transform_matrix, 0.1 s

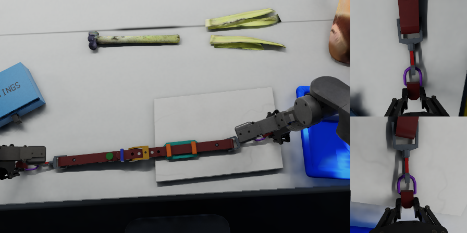R 457 -272 45, 5 7 -100, 96 26 7, 22. L 408 423 27, 0 -6 -100, -100 -2 0, 21. Camera 279 3 850, 28 -2 -96, -6 -100 0
right matrix: -0.265 0.963 0.052 0.457 0.963 0.261 0.072 -0.272 0.056 0.069 -0.996 0.045; gripper: 0.022
left matrix: 0.019 -1.000 -0.001 0.408 -0.998 -0.019 -0.063 0.423 0.063 0.002 -0.998 0.027; gripper: 0.021

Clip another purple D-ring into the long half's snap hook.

right matrix: -0.264 0.964 0.028 0.458 0.951 0.255 0.173 -0.276 0.160 0.072 -0.985 0.038; gripper: 0.012
left matrix: 0.025 -1.000 0.004 0.408 -0.987 -0.026 -0.157 0.428 0.157 0.000 -0.988 0.021; gripper: 0.013
